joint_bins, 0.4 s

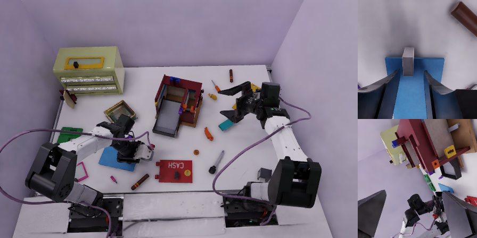R joints -7 76 55 -19 -41 72, 354 -212 223, 65 57 -49, -49 -18 -85, 87. L joints -26 86 45 -45 22 77, 200 176 26, -10 -37 -92, -97 24 1, 37. Camera -156 -6 958, 51 -3 -86, -4 -100 1

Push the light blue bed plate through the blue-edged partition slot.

128 128 128 128 128 128 255 128 128 128 128 128 128 109
